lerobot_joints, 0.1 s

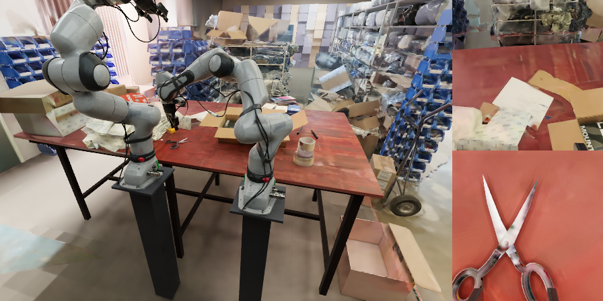R joints 38 41 32 -86 -30 117 115, 347 301 127, 9 -8 -99, -61 -79 1, 50. L joints -1 -62 1 -121 -1 111 2, 319 300 727, 79 -5 -61, -6 -100 0, 89. Camera -865 -387 703, 84 24 -48, 27 -96 0
{"right_j1.pos": 38.0, "right_j2.pos": 40.5, "right_j3.pos": 31.6, "right_j4.pos": -86.0, "right_j5.pos": -29.6, "right_j6.pos": 117.2, "right_j7.pos": 115.4, "right_grip.pos": 55, "left_j1.pos": -0.8, "left_j2.pos": -62.1, "left_j3.pos": 0.8, "left_j4.pos": -121.1, "left_j5.pos": -1.5, "left_j6.pos": 110.7, "left_j7.pos": 2.5, "left_grip.pos": 99}

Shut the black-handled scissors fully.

{"right_j1.pos": 42.1, "right_j2.pos": 46.8, "right_j3.pos": 28.6, "right_j4.pos": -79.3, "right_j5.pos": -32.3, "right_j6.pos": 116.4, "right_j7.pos": 118.9, "right_grip.pos": 56, "left_j1.pos": -0.8, "left_j2.pos": -62.1, "left_j3.pos": 0.8, "left_j4.pos": -121.1, "left_j5.pos": -1.5, "left_j6.pos": 110.7, "left_j7.pos": 2.5, "left_grip.pos": 99}
